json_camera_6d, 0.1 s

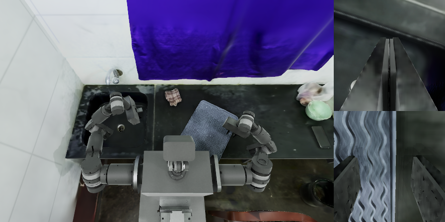R 437 156 1237, 0 45 89, 85 46 -24, 36. L -183 41 1190, 26 38 89, 31 84 -45, 0. Camera 1208, -1 -46 -89
{"right": {"position": [0.437, 0.156, 1.237], "rotation": [0.521, -0.764, 0.381, 0.854, 0.465, -0.235], "gripper": 0.036}, "left": {"position": [-0.183, 0.041, 1.190], "rotation": [0.917, -0.386, -0.096, 0.306, 0.838, -0.451], "gripper": 0.000}}

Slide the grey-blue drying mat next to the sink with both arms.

{"right": {"position": [0.438, 0.156, 1.237], "rotation": [0.520, -0.764, 0.381, 0.854, 0.464, -0.235], "gripper": 0.036}, "left": {"position": [-0.130, 0.042, 1.208], "rotation": [0.898, -0.401, -0.179, 0.267, 0.823, -0.502], "gripper": 0.000}}
